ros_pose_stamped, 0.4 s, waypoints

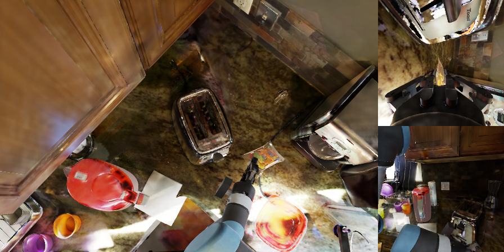R 491 -242 92, 77 -41 -50, 42 -26 87, 19. Camera 390 -14 1249, 21 -1 -98, -5 -100 0
pose: {position: {x: 0.4912, y: -0.2424, z: 0.0924}, orientation: {x: 0.749, y: 0.434, z: 0.266, w: 0.425}}
gripper: {position: 0.0189}

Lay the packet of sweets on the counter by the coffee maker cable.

pose: {position: {x: 0.4849, y: -0.2442, z: 0.0546}, orientation: {x: 0.734, y: 0.441, z: 0.264, w: 0.443}}
gripper: {position: 0.0000}
